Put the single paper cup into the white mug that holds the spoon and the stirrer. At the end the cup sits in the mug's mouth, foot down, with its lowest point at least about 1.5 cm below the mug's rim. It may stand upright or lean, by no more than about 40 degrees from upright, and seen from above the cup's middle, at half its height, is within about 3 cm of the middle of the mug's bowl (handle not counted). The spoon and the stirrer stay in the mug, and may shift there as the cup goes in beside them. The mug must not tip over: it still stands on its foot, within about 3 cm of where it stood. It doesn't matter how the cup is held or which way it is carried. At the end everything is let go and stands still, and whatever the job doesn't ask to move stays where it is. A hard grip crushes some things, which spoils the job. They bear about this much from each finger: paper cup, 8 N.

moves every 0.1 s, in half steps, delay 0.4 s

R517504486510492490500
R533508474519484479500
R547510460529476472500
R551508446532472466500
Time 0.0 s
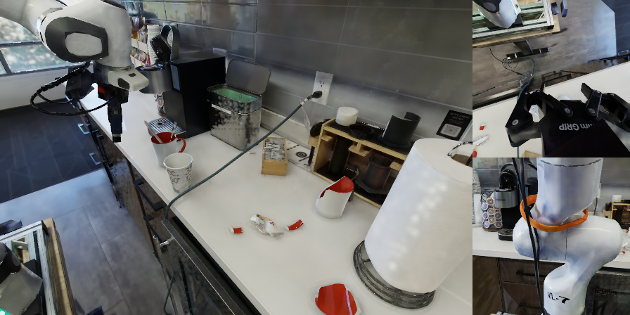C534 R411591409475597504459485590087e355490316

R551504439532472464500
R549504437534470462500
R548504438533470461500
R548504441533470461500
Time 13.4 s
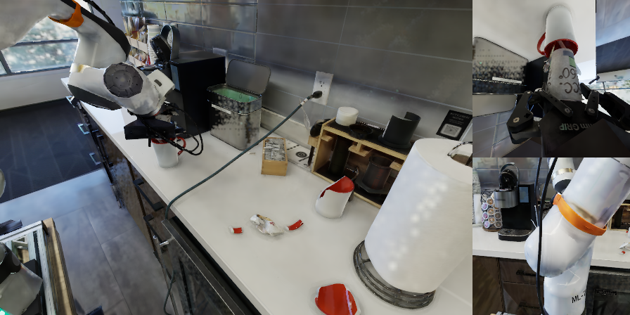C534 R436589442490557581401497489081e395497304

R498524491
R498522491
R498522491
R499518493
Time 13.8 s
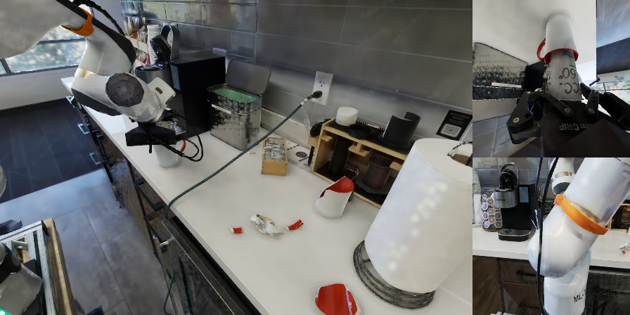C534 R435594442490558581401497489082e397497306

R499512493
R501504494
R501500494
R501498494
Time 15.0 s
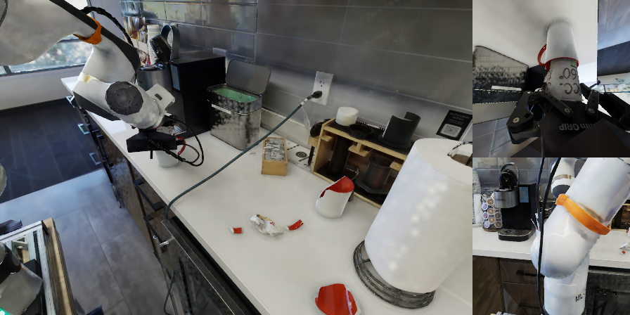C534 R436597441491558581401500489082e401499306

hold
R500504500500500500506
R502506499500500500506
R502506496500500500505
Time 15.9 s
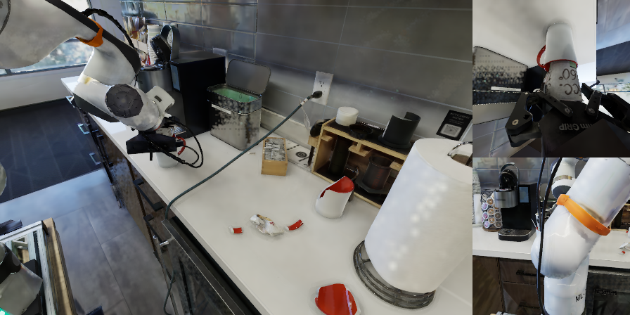C534 R435598440491558581401500489088e401499305

R506436418
R502428411
R496436416
R491446425499498506500
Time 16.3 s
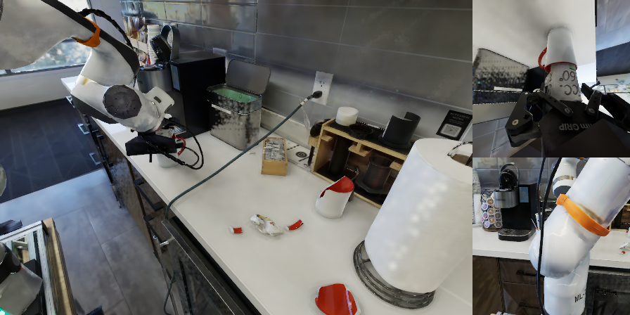C534 R437597436492558581401501490088e397499301

R484470449498498507500
R481488469498498507500
R477504485495496507500
R480512491493496508500
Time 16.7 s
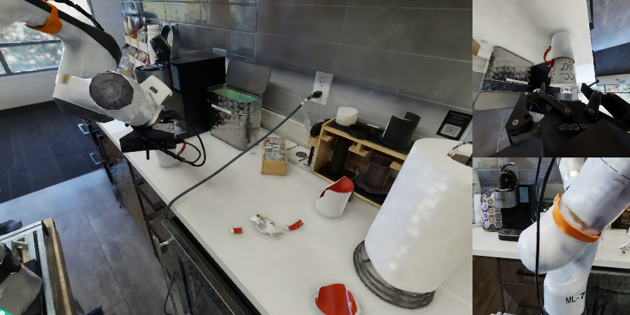C534 R440586425493557582401503490088e386499290

R481514492493496508500
R485514491493498508500
R488512492494498505500
R495510494495500504500
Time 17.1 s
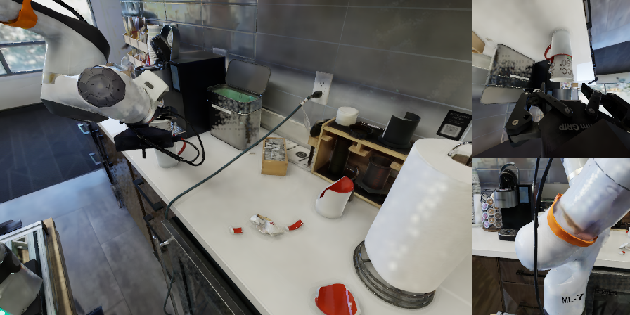C534 R439583422494555583401503490088e381500285

R499506496
R502504499
R503504500
hold
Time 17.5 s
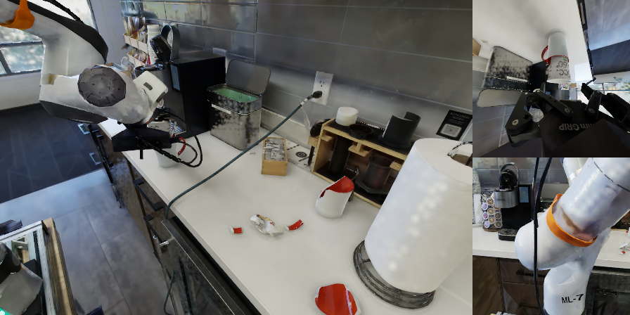C534 R437584422491557582401500489088e380500285

hold
hold
R503496503
R503496503
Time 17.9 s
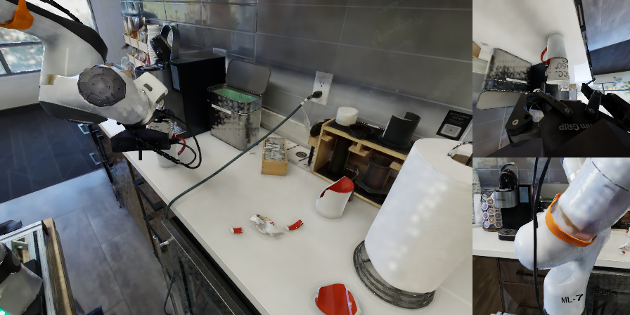C534 R437585421491557581401499489088e380499285

R503496503
R503496503
R503496503
R503496503
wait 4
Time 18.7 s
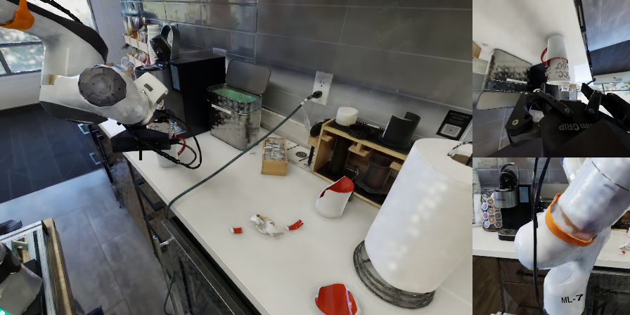C534 R438584421491557581401500489088e380499286

hold
hold
hold
hold
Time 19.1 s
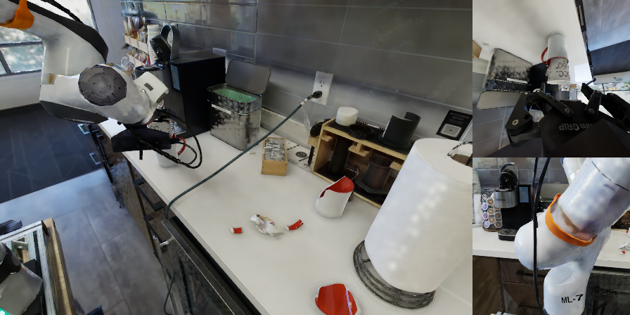C534 R438584421491557581401500489088e380499286

done
